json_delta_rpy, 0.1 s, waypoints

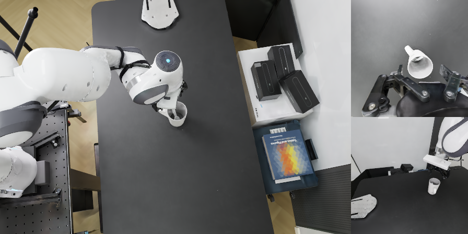R 591 175 192, -1 1 -100, 87 50 0, 88. Camera 550 -195 1247, 5 28 -96, 99 -17 0

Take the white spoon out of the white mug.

{"arm": {"position": {"x": 8.6, "y": 1.4, "z": -2.2}, "rotation": {"roll": -0.6, "pitch": -0.7, "yaw": -0.5}}}
